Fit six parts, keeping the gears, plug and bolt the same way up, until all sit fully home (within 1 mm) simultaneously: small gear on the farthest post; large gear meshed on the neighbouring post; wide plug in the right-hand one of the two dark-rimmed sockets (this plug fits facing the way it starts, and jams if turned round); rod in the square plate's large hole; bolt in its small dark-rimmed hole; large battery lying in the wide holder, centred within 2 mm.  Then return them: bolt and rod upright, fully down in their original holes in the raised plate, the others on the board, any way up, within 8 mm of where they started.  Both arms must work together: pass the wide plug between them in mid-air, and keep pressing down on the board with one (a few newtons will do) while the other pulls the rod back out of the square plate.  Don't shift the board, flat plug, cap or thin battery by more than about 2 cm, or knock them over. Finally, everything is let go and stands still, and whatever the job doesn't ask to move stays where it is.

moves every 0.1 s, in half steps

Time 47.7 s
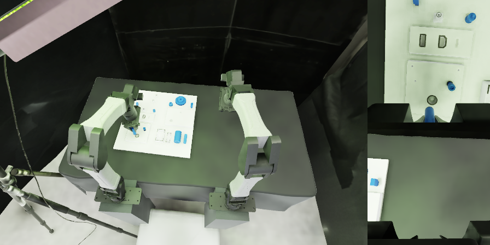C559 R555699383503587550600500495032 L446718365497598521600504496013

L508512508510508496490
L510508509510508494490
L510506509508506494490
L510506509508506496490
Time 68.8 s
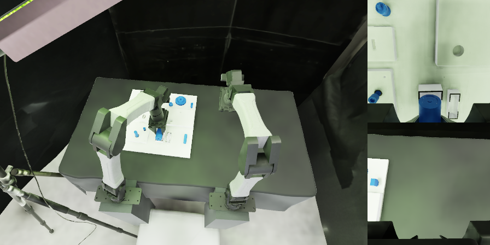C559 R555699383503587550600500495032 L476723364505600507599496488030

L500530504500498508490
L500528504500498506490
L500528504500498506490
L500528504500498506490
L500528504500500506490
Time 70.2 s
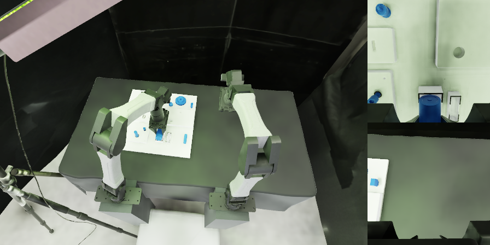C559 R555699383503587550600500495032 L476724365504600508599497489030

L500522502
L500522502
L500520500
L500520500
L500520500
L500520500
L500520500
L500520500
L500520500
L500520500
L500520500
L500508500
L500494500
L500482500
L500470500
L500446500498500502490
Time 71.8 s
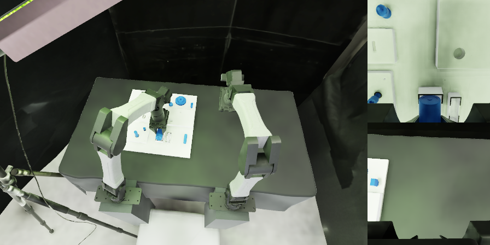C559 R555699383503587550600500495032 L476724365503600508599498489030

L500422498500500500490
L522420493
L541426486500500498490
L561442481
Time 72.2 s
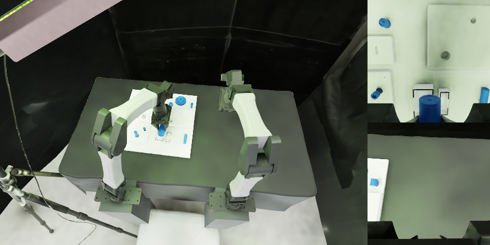C559 R555699383503587550600500495032 L481716367504599511599497488030

L571458478
L571472480494498502490
L569480481494496504490
L555500483494496504490
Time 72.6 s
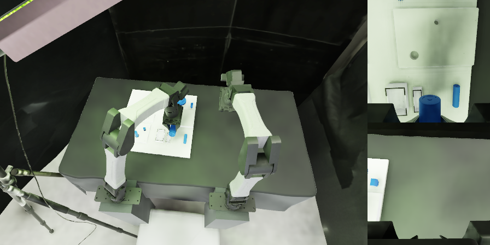C559 R555699383503587550600500495032 L494715365506599512599496485030

L541516486494494504490
L522514491494494504490
L510520501498494502490
L504520506
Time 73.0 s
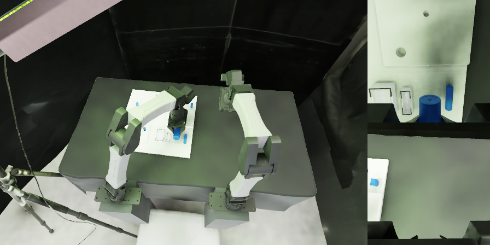C559 R555699383503587550600500495032 L498719363503600509599498487030

L502524506
L500524502
L502518502
L502512504
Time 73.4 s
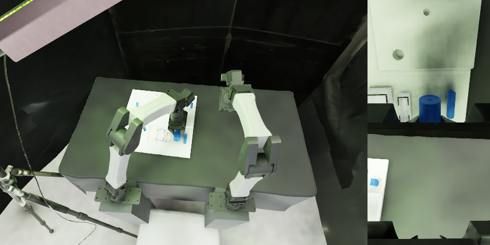C559 R555699383503587550600500495032 L498723363504599510599498487030

L500512502498498502490
L498514500496500504490
L498512498494500504490
L496512496494500504490
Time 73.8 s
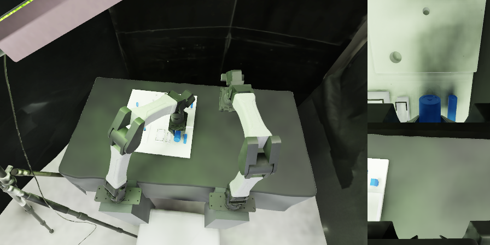C559 R555699383503587550600500495032 L499726363503600509599498488030

L496510496494500504490
L496504496
L496502496
L496500496
L496500496
L496500496
L496500496
L496500496
L498500496
L498500496
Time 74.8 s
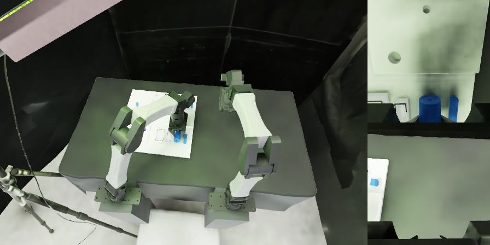C559 R555699383503587550600500495032 L498727363502600509599499488030

L498500496
L498500496
L498500496
L498500496
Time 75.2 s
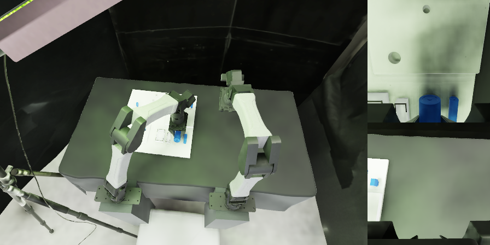C559 R555699383503587550600500495032 L499727363502600508599499488030

L498500496
L498488498
L498478500
L498456500
L498436502502500498490
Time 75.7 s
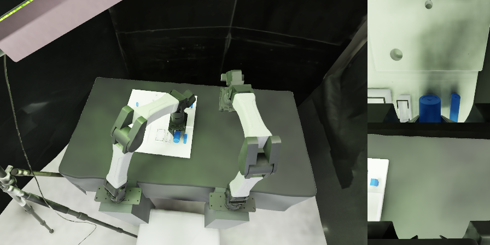C559 R555699383503587550600500495032 L498725363499600505599501488030

L488420509504498496490
L477414511504498494490
L456430508502500496490
L435442513500500496490
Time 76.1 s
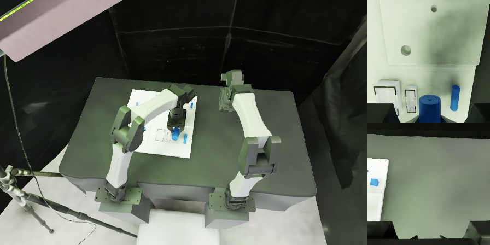C559 R555699383503587550600500495032 L495719363497600502599503488030

L425448514498500494490
L423450514500502492490
L430454507499504490490
L440460501501506490490
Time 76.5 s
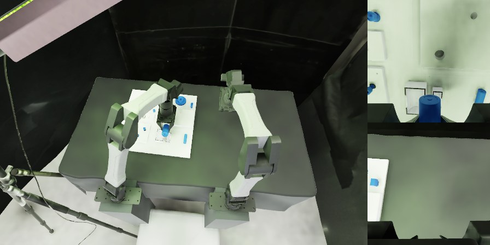C559 R555699383503587550600500495032 L483718367495600498599505491030

L452466498501508490490
L472468497503508488490
L488476499505506488490
L496482498507504488490
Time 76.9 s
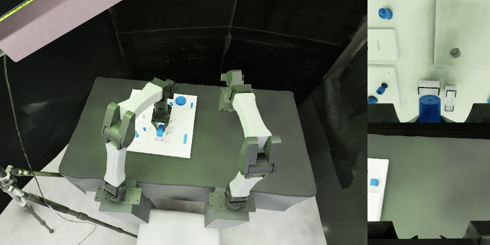C559 R555699383503587550600500495032 L477718366494600495599505489030

L498486500507504488490
L500486504509502488490
L502486510511502485490
L503490512513500485490
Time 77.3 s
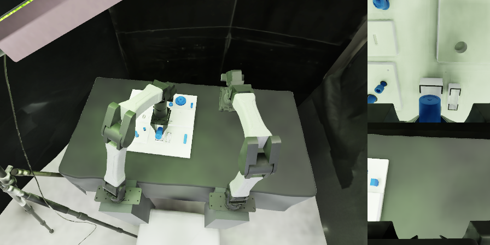C559 R555699383503587550600500495032 L476720364493599492599506487030

L503492516513500485490
L505488518515500485490
L507480522517500483490
L509478520515500483490
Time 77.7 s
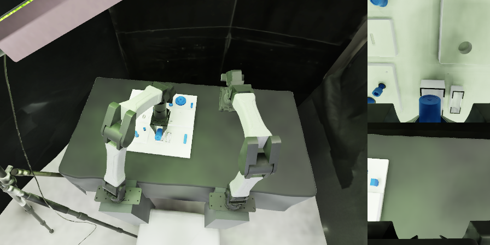C559 R555699383503587550600500495032 L476722363493599491599506488030

L507476520515500485490
L507474520515500485490
L507474518515500485490
L507474516515500487490
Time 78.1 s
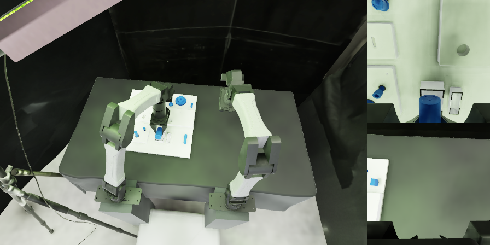C559 R555699383503587550600500495032 L476721365496600494599503488030

L507478512512502491490
L506488506506502496490
hold
L502504498
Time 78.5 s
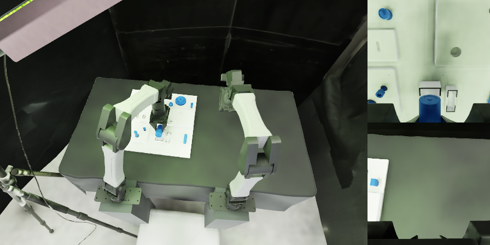C559 R555699383503587550600500495032 L476719366500600498599500488030

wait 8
L498508498
L498514498496500502490
L498518498494500502490
L498524496492500504490
L500524500496500502490
L502520504504500500490
L500516508
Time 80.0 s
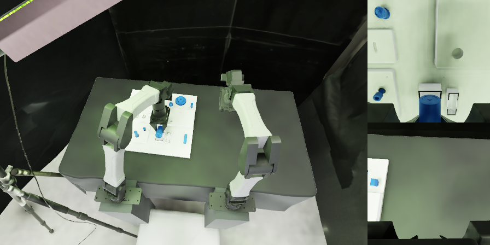C559 R555699383503587550600500495032 L476721366499600497599500488030

L500514508
L501506510
L500504508
L500504506
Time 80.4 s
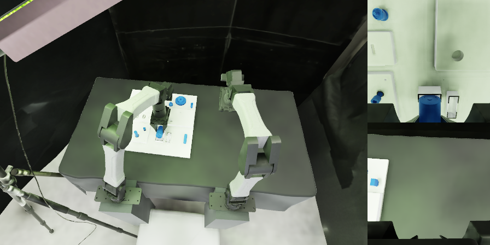C559 R555699383503587550600500495032 L477722367500600498599500488030

L500504504
L500504504
L498504504
L498504502
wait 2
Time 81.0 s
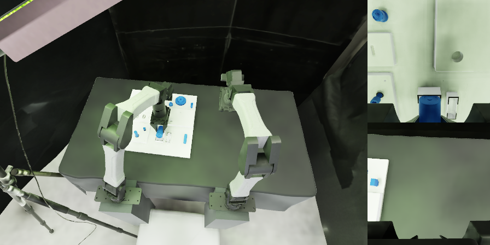C559 R555699383503587550600500495032 L477722367500600499599500488030

hold
hold
hold
L500500502506498498490
L500502502514498497490
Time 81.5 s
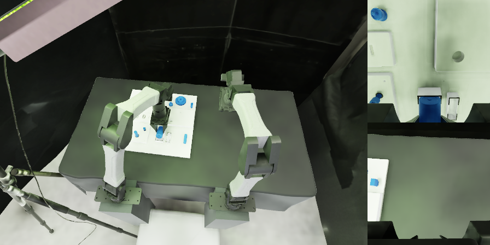C559 R555699383503587550600500495032 L477724366500600498599500488030

L500500502520498497490
L502486506526498497490
L501476512524496497490
L501478512518496499490
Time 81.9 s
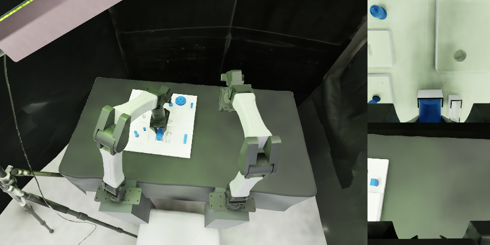C559 R555699383503587550600500495032 L476725366502600505599498488030

L501484510512496501490
L500488508510496501490
L498492506510498501490
L498494506512498501490
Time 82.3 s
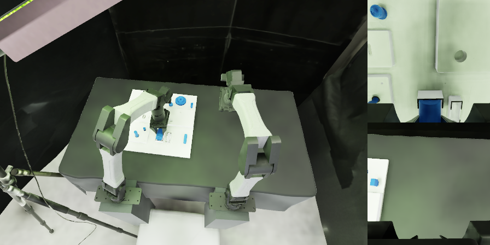C559 R555699383503587550600500495032 L476726366502600506599498488030

L498494506518498501490
L498494506522496501490
L498496506524496501490
L498496508524496501490
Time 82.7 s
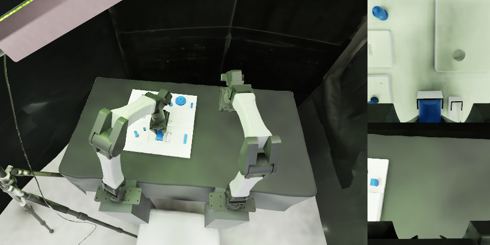C559 R555699383503587550600500495032 L476727365504599513599498487030

L498498508522496501490
L498498508522496501490
L498498506522496501490
L498498506520496501490
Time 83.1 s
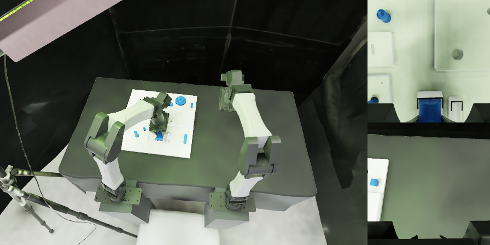C559 R555699383503587550600500495032 L476727365505597522599498487030

L496498504516496501490
L496498502512496501490
L496500502508496502490
L496500502506496504490
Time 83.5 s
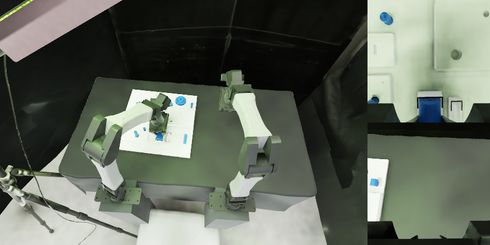C559 R555699383503587550600500495032 L476727365505596526599498487030

L496500502504496504490
L496500502504496504490
L496500502504496504490
L496500502504496502490
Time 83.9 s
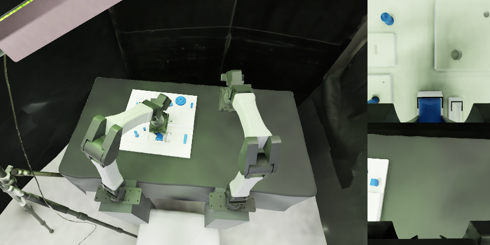C559 R555699383503587550600500495032 L476727365504596527599499487030

hold
hold
hold
hold
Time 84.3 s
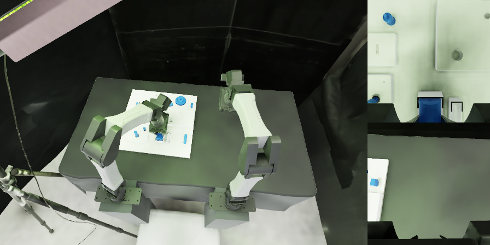C559 R555699383503587550600500495032 L476727365504596528599499489030

L498498500500500502523
L498496500500500502523
L498496500500500502522
L498496496
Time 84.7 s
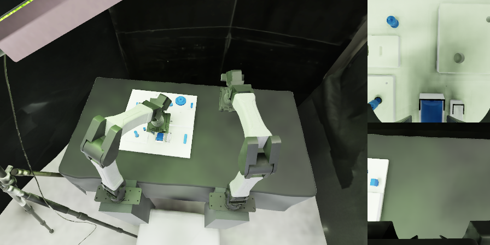C559 R555699383503587550600500495032 L476727366503595530599500490052

L502480498502502496500
L506462500508502492500
L508446502511502489500
L510432503515502485500
